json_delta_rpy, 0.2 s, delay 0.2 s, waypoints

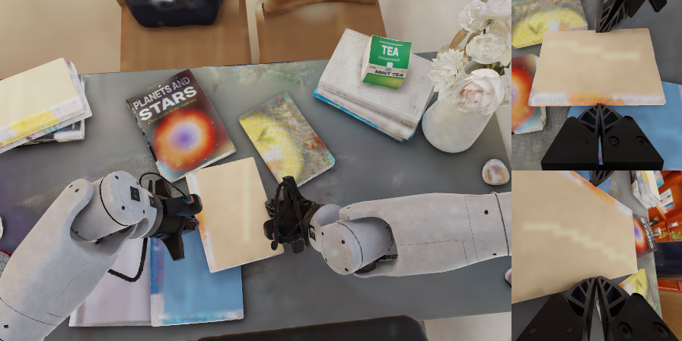R 317 -28 51, 46 48 -75, 82 8 56, 0. L 288 128 66, 8 -38 -92, -98 -20 0, 0. Camera 96 25 881, 34 -3 -94, -9 -100 0

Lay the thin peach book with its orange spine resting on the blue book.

{"right": {"position": {"x": -67.6, "y": -9.7, "z": 5.8}, "rotation": {"roll": 5.0, "pitch": 1.1, "yaw": -2.4}}, "left": {"position": {"x": -50.6, "y": -25.3, "z": 2.6}, "rotation": {"roll": -0.5, "pitch": 0.0, "yaw": -6.9}}}
